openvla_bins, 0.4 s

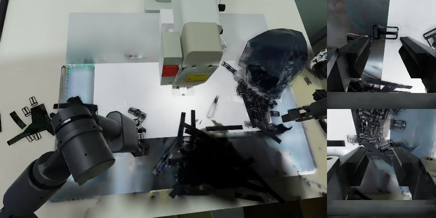R 413 29 567, -10 26 96, 99 -3 11, 33. L -71 100 606, 22 24 95, -14 -95 27, 40. Camera 640, 9 -29 -95

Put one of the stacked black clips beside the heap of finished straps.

128 128 128 128 128 128 114 126 129 130 128 128 128 92
